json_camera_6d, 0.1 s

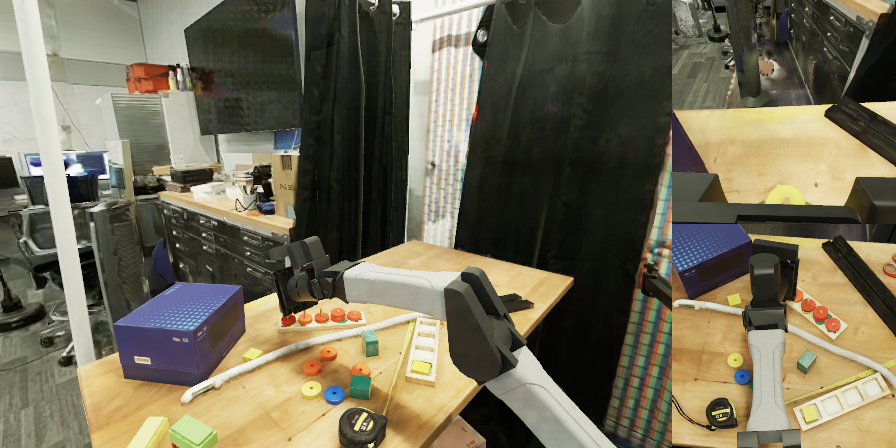R -114 202 790, -50 22 84, 82 -21 54, 32. Camera 447, -4 -97 -25
{"arm": {"position": [-0.114, 0.202, 0.790], "rotation": [-0.292, -0.953, 0.076, 0.815, -0.207, 0.541], "gripper": 0.032}}

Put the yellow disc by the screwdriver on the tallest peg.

{"arm": {"position": [-0.114, 0.198, 0.790], "rotation": [-0.285, -0.956, 0.068, 0.816, -0.205, 0.541], "gripper": 0.047}}
